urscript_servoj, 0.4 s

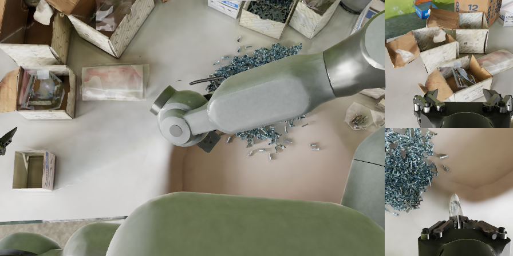R joints 41 77 -93 117 -37 30 -57, 339 34 81, 25 4 -97, -81 55 -19, 7. L joints 98 -67 -90 -115 -5 29 72, 288 464 145, 75 -28 -61, -37 -93 -3, 89. Camera 107 -3 1021, 22 2 -98, 7 -100 0
servoj([0.7115, 1.3383, -1.6278, 2.0337, -0.6479, 0.5279, -0.9892]) # right
rq_move(236) # right
servoj([1.7021, -1.1777, -1.5657, -2.0058, -0.0815, 0.4991, 1.2522]) # left
rq_move(0) # left

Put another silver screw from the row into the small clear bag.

servoj([0.7488, 1.2233, -1.6078, 2.0982, -0.4295, 0.3492, -1.0850]) # right
rq_move(241) # right
